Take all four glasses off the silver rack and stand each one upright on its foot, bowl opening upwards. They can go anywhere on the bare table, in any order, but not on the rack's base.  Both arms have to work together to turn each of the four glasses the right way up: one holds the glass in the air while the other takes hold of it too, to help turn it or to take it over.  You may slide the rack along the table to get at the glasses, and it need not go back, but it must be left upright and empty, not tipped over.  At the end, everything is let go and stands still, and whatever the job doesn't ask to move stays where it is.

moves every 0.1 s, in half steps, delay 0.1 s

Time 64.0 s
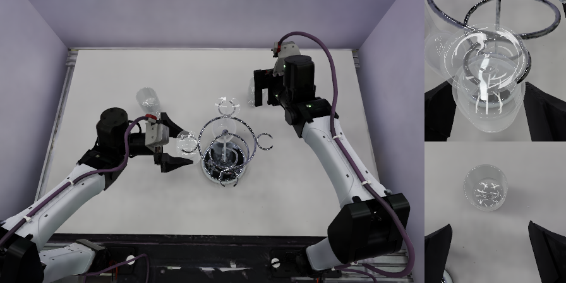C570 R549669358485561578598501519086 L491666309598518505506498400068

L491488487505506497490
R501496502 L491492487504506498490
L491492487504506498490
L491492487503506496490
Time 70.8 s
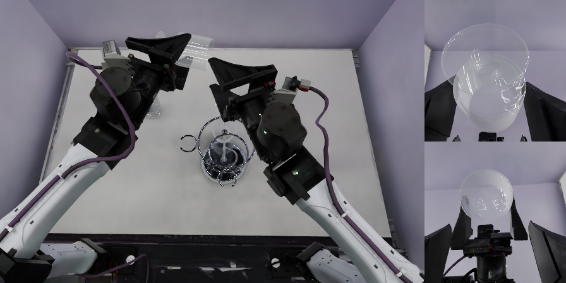C570 R506613332464501593500600499086 L492612349539501592501400501068

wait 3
R493500513
R487498524
R480496541
R473492554
R474488555
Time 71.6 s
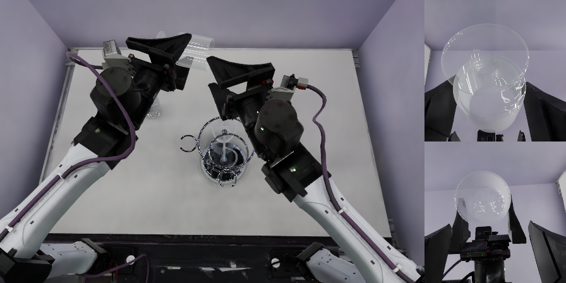C570 R505614335465502593501600498086 L492612348539501592501400501068

R483486538
R486482530
R486480525
R483480529
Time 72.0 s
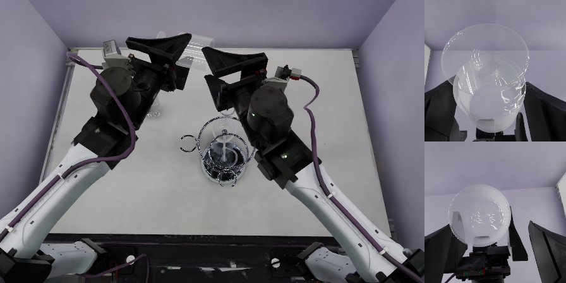C570 R503614340465503594501600497086 L492612348539501592501400501068

R483486529
R485492528
R485490528
R487488527
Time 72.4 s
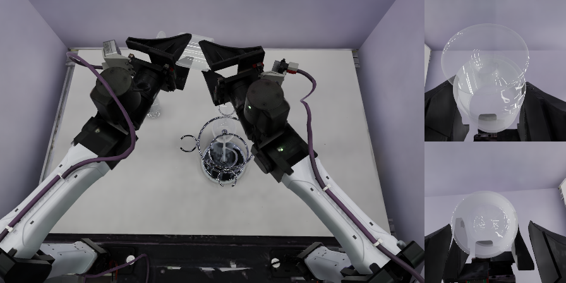C570 R502614343465503594501600498086 L492612348539501592501400501068

R487488522
R490490516503496501494
R491492513503498501494
R492490511503498501495
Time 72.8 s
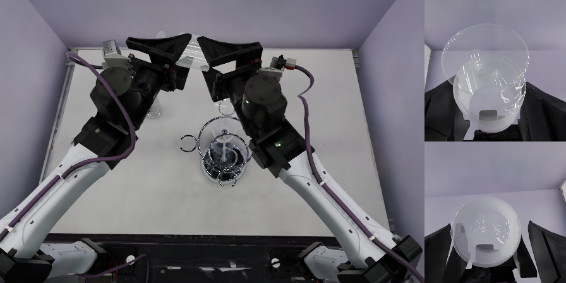C570 R501613345465503594501600498085 L492612348539501592501400500068

R492490511
R492490511
R494492510
R496494504500498500470
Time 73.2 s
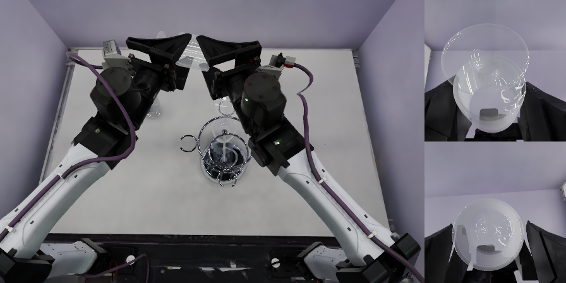C570 R500613346465502594501600498081 L492612348539501592501400500068

R499496503500498500470
R500496500500498500478
R500498500500500500483
R500498500500500500483
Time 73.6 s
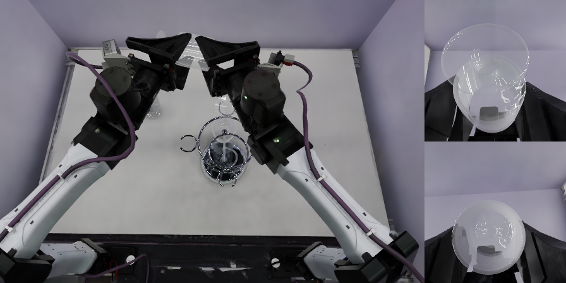C570 R500612346465502593501600498068 L492612348539501592501400500068

R500498500500500500483
hold
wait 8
L500502500498500501519
L500504500498500501519
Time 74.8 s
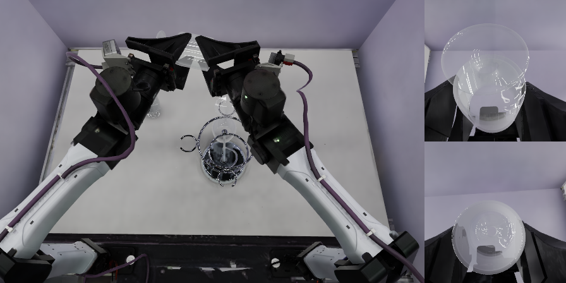C570 R500612346464502593501600498068 L492611348539501592501400500068

L500504500498500501517
R501490497 L500504500
R503484496506500504490 L500504500
R503486496506500504490
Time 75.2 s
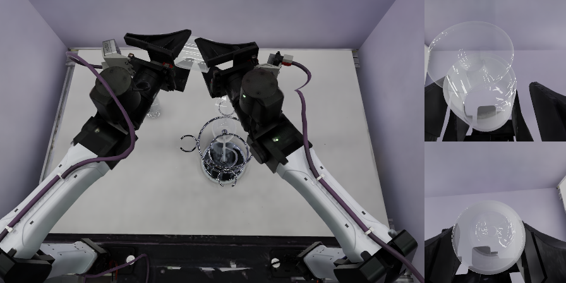C570 R500614347464505593502600496068 L492611348540501592501400500086

R503486496
R527486491 L488504481
R548486485 L477504462
R578490486504500494490 L462508438502504504500
R595490484502498486490 L451512420506508508500
R589490485500498482490 L451508424509508509500
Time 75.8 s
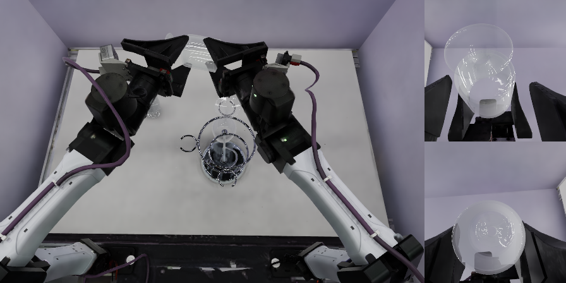C570 R506614347465504593502600497068 L490612343541501591501400500086

R574506492498492470490 L464514446518516518500
R555524499492486457490 L480530470523522524500
R550540506489484447490 L491550491525526532500
R549538509491482442490 L499556498527530536500
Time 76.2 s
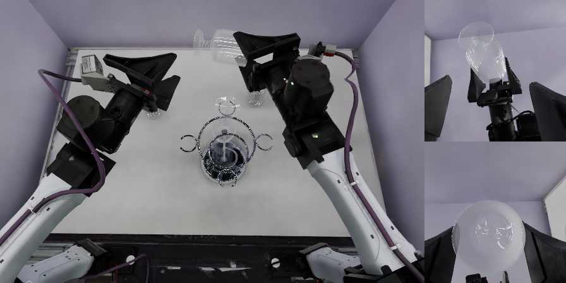C570 R521613349466508594514599497068 L485610334548495587507401490086

R551548513492484439490 L507546496531532536500
R549566513489484438490 L510542497534534537500
R545582509487482437490 L512552501534534537500
R547584505487482437490 L512558501532534538500
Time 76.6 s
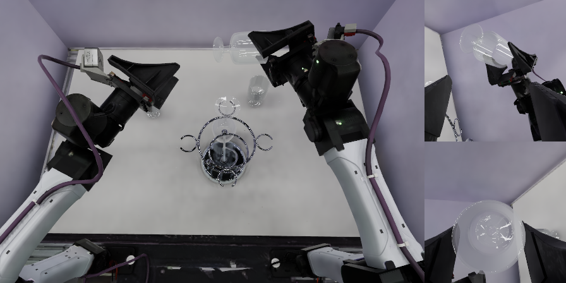C570 R531616352465518592539592496068 L486613333561490578519405474086

R547584501487484437490 L509558500532534538500
R550582497489484438490 L507556496532534538500
R548584494489484438490 L505554497532534538500
R550588493489484438490 L505548497534534537500
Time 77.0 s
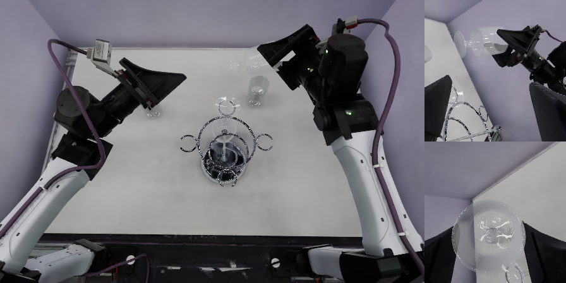C570 R539626354467531589560580494068 L487618334573490567527413458086

R552594492489484438490 L505542497536534536460
R551600490489484438490 L504532498537534533460
R538584490490488453490 L499520498530524525461
R538598487487490453490 L497522499528524524488
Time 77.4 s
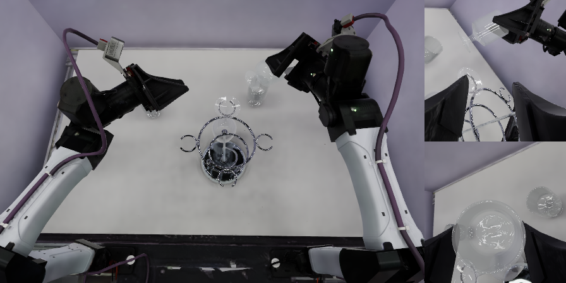C570 R548636354472541587581559498068 L489624333586494551532428439046

R542606486485492452490 L497528499526524525492
R539596485486494458490 L496528504521520523500
R547598486487496457490 L496538504517520525500
R550598484490496453490 L496546504516520528500
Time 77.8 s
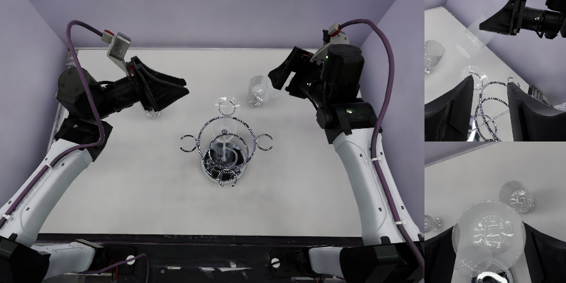C570 R552646352476549584590543501068 L490624332592496540530441425036

R544588485492496457490 L494544505513518525500
R546588484494496456490 L494546505515518526500
R547578487497494454490 L491550504513520527500
R546570488499494458490 L493546504513518525500
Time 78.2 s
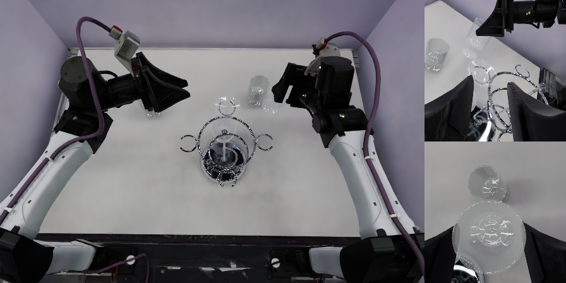C570 R557659350482556581596527502068 L491627332595501530527454416036

R543578487498496461490 L491546504510516524500
R538582490501498466490 L490550503510516524500
R533592490500498469490 L490550503511518526500
R527570491501498475490 L490546503505514520500
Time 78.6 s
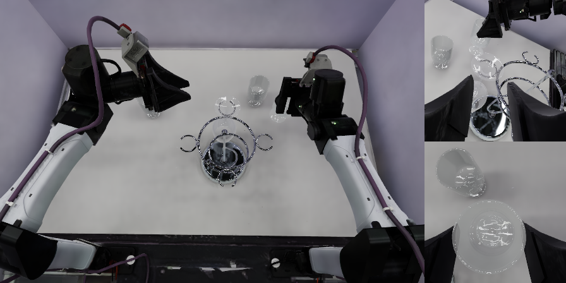C570 R562671348489560579599512505068 L491629333597508522523467409036

R521570496502500481490 L489548501504514521500
R517576503504500485490 L489550496504514521500
R516596501500500487490 L490548498505516524500
R513590496496502488490 L489544496504514521500
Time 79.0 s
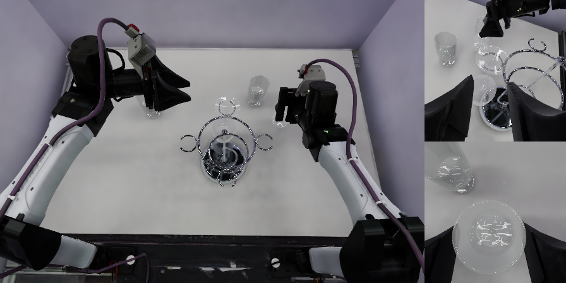C570 R564680348491559580600506507068 L491631333598515516519477405036

R512560496497502490490 L493550495505518524500
R511524499501502493490 L493558490510524529500
R509508500504502494490 L496562491514528533500
R510514493499502494490 L495568485516532537500
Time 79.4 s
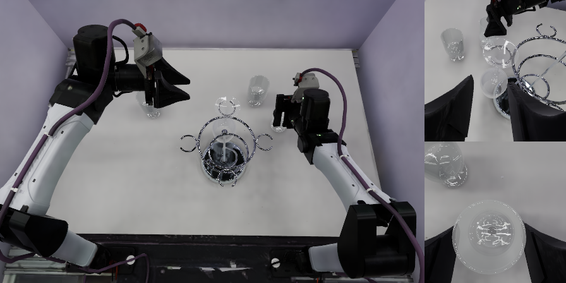C570 R564687348492559580600504507068 L491632336597523511514491401036

R511518490496502493490 L504576476507528532500
R510522488495502494490 L510576470499520525500
R509520487495502494490 L508576471493512521500
R506516490496502496490 L507564479493508517500
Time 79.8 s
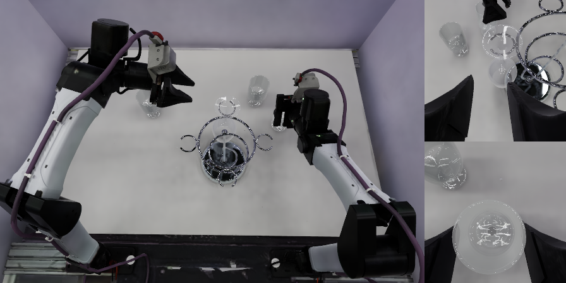C570 R565688348493559580600503507068 L493637335594533502501503400036

R504510494 L503560487490504516500
R503506496 L503558492489502514500
R500506496 L504556494488500513500
R500506496 L504550494490502512500
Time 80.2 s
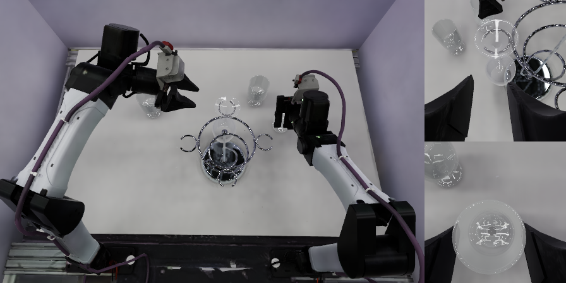C570 R565688348495559580600501506068 L495641334593537500498506400036

R498506496 L504548494490502512500
R498506496 L499546494489500510500
R498506496 L497540495487498509500
R498506496 L492532493487498509500
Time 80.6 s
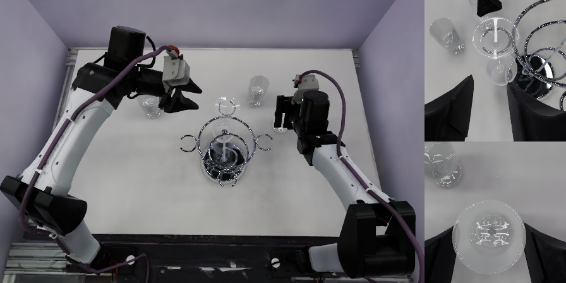C570 R565688348495559580600501506068 L497644334592539499496507400036

R500506496 L492532493487498506500
R500506496 L492530493487498506500
R500506496 L494530492486498507500
R500506496 L492530493487498506500
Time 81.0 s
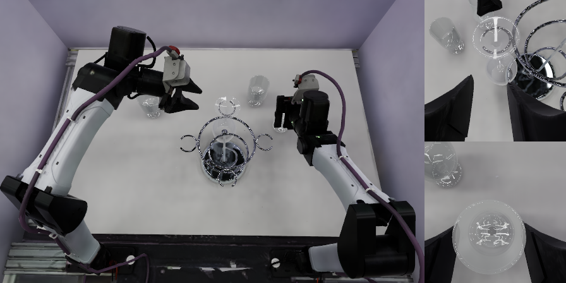C570 R565688348495559580600501506068 L497644334592539499496507400036

R500506496 L494528492487498506500
R500506496 L496522496491498504500
R498504496 L496514497493498504500
R498504496 L497508499
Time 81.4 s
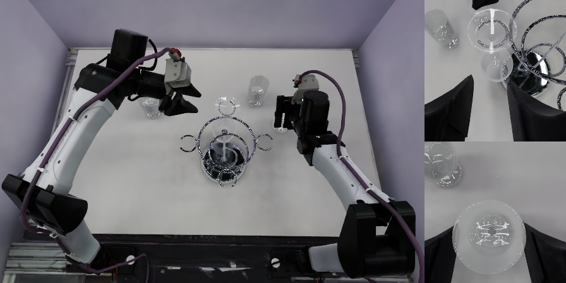C570 R565688348495559580600501506068 L496647333591541498496503400036

R500504496
R501504497
R501504497
R500504496
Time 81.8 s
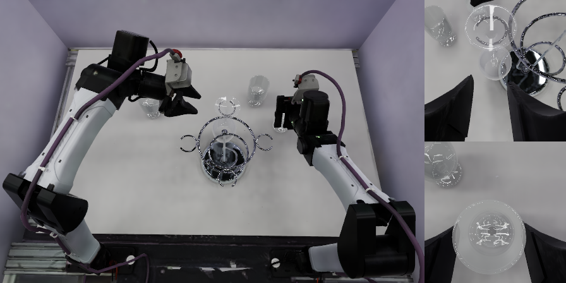C570 R565688348495559580600501506068 L496648333591542497497501400036

R498504496 L501496502
R500504496
R500504496
R501504497
R498504496
R498504496
R501504497
R501504497
R501504497
R501504497
R501504497497500499519 L510516502502500495500
R501504497497500499519 L521536501502498490500
R499496485498500501518 L533560499500498482500
